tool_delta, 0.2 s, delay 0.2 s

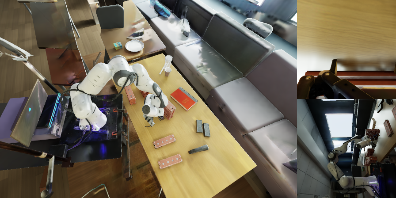R 123 1169 566, 39 87 30, -61 0 79, 89. Camera 1173, 1 84 54, 100 -1 0

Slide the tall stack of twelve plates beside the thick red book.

R487501507500500500500
